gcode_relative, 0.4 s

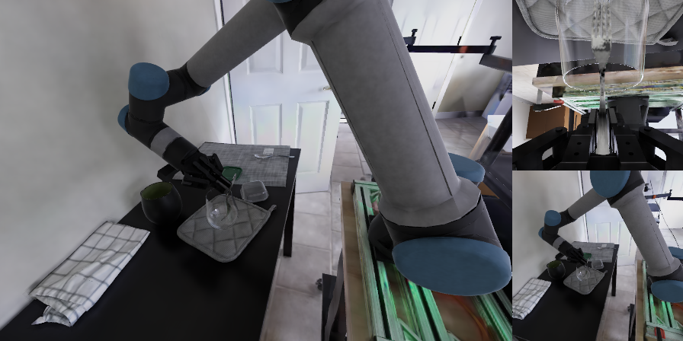R 433 39 154, -85 11 -52, -13 -99 0, 9. Camera 209 417 467, 28 -79 -54, -95 -30 -6

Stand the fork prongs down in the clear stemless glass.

G91 G1 X0.3 Y0.5 Z-0.7 A-0.2 B0.4 C0.0 S24.4
